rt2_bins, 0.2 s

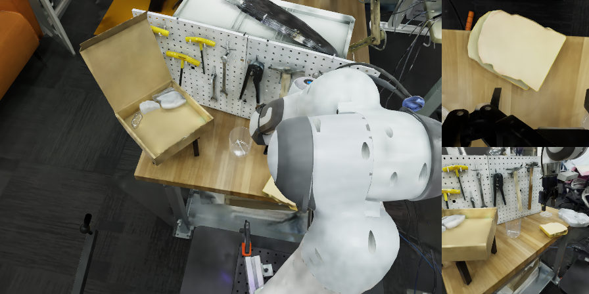R 410 49 154, -11 0 -99, -5 100 1, 87. Camera -130 162 1086, 51 9 -85, 18 -98 0

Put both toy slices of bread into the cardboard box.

0 119 132 121 117 136 136 0
